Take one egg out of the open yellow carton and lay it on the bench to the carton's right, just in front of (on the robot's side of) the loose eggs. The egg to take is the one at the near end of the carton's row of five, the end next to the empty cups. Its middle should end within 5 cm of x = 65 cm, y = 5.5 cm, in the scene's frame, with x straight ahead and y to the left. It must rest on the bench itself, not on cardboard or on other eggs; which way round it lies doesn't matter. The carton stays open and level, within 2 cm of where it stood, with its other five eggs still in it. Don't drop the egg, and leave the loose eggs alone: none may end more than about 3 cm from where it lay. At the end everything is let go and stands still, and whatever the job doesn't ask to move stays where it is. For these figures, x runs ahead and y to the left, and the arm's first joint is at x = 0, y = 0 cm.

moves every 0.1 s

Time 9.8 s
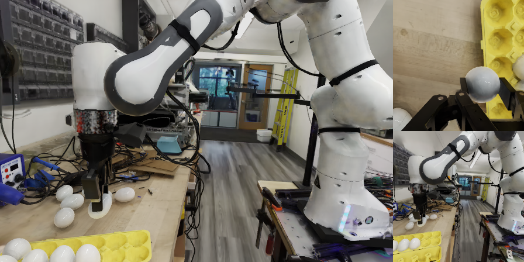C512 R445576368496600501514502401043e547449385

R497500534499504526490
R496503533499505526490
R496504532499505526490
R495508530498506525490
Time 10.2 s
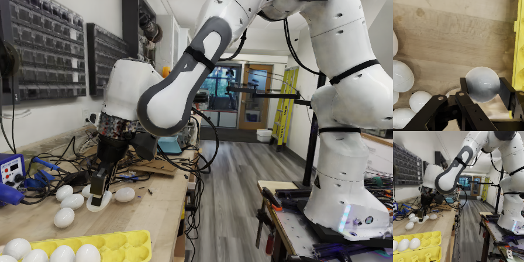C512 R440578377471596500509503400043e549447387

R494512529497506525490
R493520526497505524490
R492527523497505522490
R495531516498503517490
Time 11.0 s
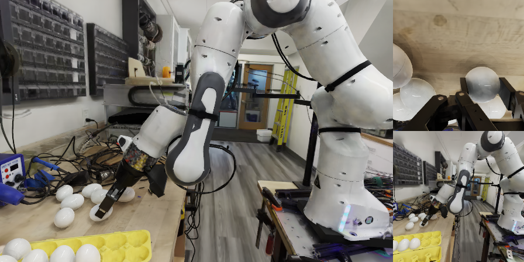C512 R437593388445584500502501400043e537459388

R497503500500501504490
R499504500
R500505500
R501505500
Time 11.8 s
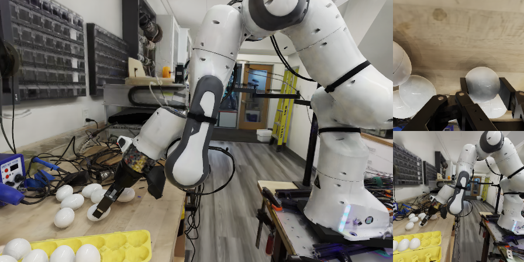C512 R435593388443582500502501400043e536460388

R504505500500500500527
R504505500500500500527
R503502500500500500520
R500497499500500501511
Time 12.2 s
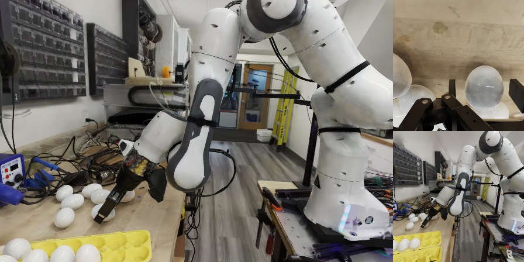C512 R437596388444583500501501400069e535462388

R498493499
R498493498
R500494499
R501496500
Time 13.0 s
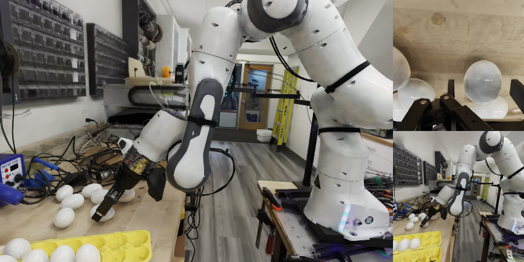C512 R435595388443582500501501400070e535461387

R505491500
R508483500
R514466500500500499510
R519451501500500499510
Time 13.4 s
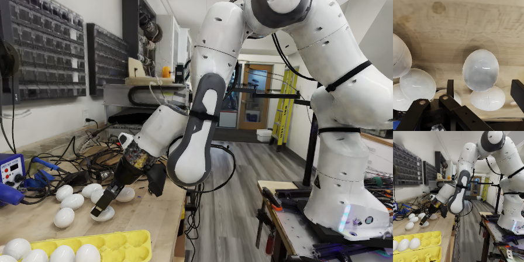C512 R435591387441581500502501400072e537459388

R523444501500500498516
R526442502500500497508
R523459502500500497506
R519478502500500497500
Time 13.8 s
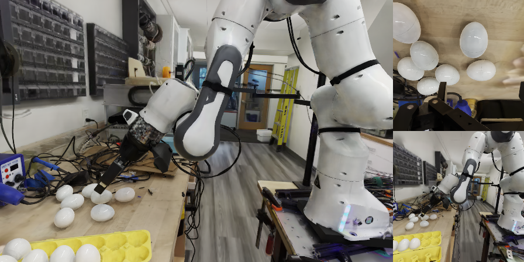C512 R439573387441580499502501400088e549447388

R515494503500501497500
R510503503500500497500
R506506503500500497500
R504504502
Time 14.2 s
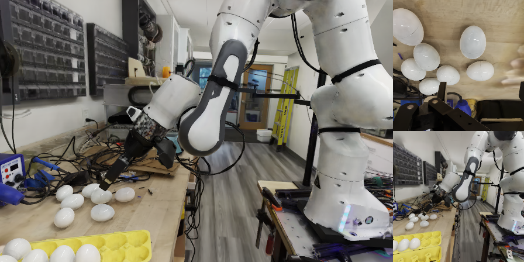C512 R441572387442581500501500400088e552445389

R502502502
hold
hold
hold
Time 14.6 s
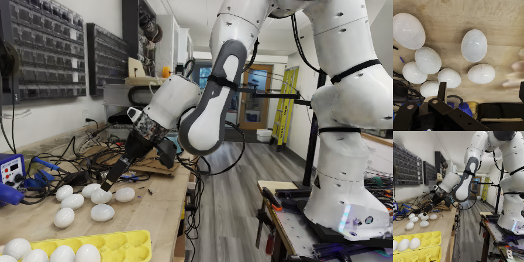C512 R442573388443582500501500400088e552445389

hold
hold
hold
hold
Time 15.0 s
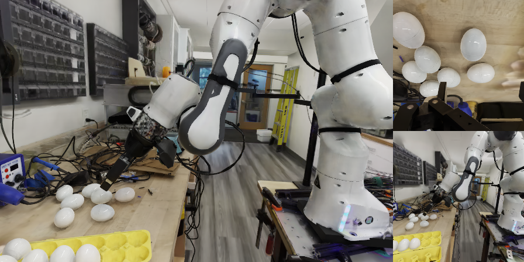C512 R442573388443582499501500400088e552445389

hold
hold
hold
hold
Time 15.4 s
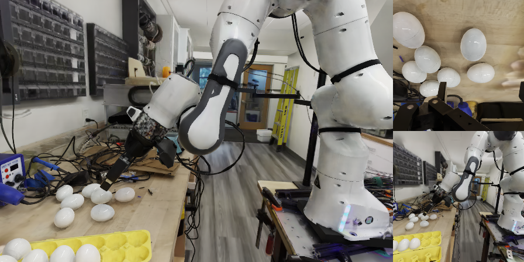C512 R442573388443582499501500400088e552445389

hold
hold
hold
hold
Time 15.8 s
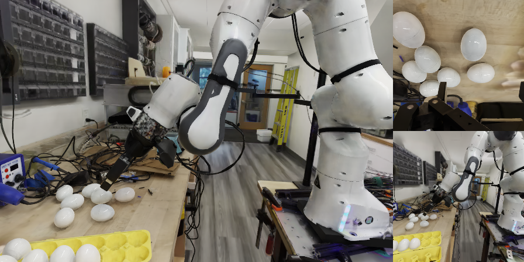C512 R442573388443582499502500400088e552445389

hold
hold
hold
hold
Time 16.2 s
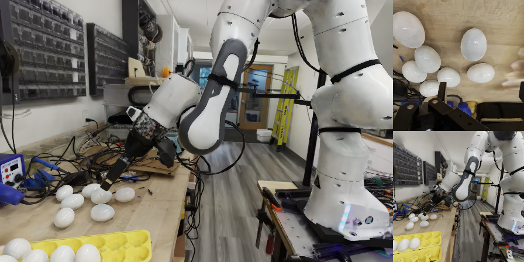C512 R442573388443582499502500400088e552445389

done
